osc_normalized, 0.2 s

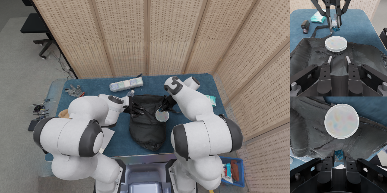R 389 -122 172, -13 53 -84, -96 -27 -2, 19. L 367 27 167, 4 -79 -61, -100 -5 0, 28. Camera -96 2 1160, 51 0 -86, 0 -100 0

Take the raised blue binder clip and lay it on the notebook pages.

[-0.017, 0.114, 0.020, 0.021, 0.013, -0.118, 0.79, 0.028, -0.133, -0.005, -0.046, -0.001, -0.003, 0.35]
